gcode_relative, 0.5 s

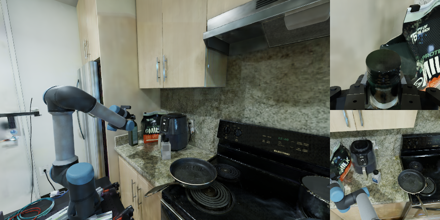R 473 418 300, 74 52 -43, 58 -82 0, 27. Camera -30 -754 568, 60 78 -15, 79 -61 -1

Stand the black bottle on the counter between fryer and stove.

G91 G1 X-0.1 Y-0.5 Z-0.3 A0.0 B0.0 C0.0 S0.0
